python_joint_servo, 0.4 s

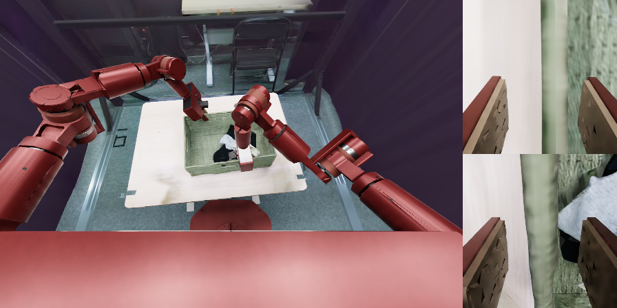R joints 153 -105 -138 -66 37 120 -42, 338 -53 105, 1 -8 -100, 99 13 0, 29. L joints 6 89 17 -41 -116 59 50, 572 122 103, 5 -37 -93, -99 -13 0, 29. Base. Head 0 64. Camera 80 -2 701, 44 0 -90, 0 -100 0
right.servo_j([2.663, -1.825, -2.400, -1.159, 0.639, 2.098, -0.727])
right.gripper.move(0.029)
left.servo_j([0.109, 1.555, 0.295, -0.722, -2.019, 1.027, 0.864])
left.gripper.move(0.029)
base.move(0.000, 0.000, 0.000)
head.move(0.000, 1.119)

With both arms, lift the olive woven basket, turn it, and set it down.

right.servo_j([2.636, -1.828, -2.379, -1.154, 0.593, 2.095, -0.769])
right.gripper.move(0.000)
left.servo_j([0.118, 1.559, 0.296, -0.720, -2.020, 1.019, 0.856])
left.gripper.move(0.000)
